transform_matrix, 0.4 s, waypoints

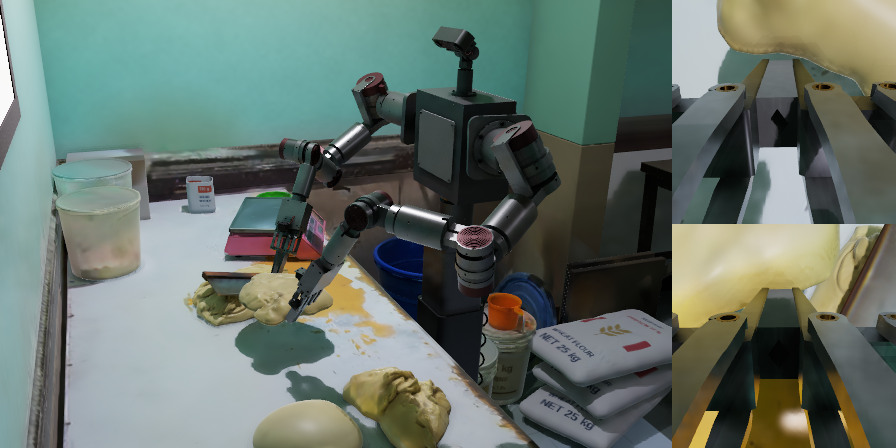R 495 -20 136, 43 35 -83, 65 -76 2, 0. L 533 255 133, 30 -45 -84, -83 -55 0, 0. Camera 943 1674 907, -32 -88 -34, -94 35 0
right matrix: 0.624 0.654 0.428 0.495 0.552 -0.756 0.351 -0.020 0.554 0.017 -0.832 0.136; gripper: 0.000
left matrix: 0.466 -0.832 0.301 0.533 -0.701 -0.554 -0.448 0.255 0.540 -0.002 -0.842 0.133; gripper: 0.000

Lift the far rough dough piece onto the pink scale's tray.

right matrix: 0.623 0.655 0.428 0.472 0.549 -0.755 0.357 -0.089 0.557 0.013 -0.830 0.154
left matrix: 0.444 -0.842 0.307 0.509 -0.700 -0.540 -0.468 0.175 0.560 -0.007 -0.829 0.152
